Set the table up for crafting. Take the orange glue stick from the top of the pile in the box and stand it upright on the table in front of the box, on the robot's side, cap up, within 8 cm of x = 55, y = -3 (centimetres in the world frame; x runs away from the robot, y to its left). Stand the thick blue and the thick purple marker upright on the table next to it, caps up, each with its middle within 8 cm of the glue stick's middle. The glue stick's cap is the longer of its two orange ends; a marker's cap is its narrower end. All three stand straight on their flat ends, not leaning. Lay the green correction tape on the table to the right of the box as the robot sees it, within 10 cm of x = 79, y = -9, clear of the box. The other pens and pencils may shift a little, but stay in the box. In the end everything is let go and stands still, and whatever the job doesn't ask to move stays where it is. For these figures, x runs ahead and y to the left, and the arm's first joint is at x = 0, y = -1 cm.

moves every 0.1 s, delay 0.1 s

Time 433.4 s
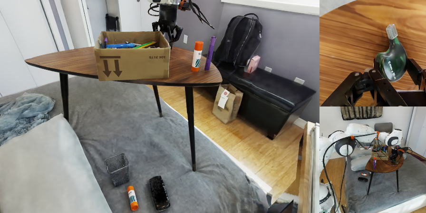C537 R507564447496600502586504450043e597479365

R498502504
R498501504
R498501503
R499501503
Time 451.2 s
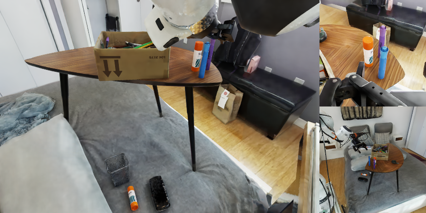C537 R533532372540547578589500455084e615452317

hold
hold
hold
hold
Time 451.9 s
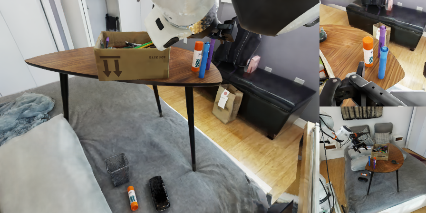C537 R533531372540547578589500455084e615452317

done
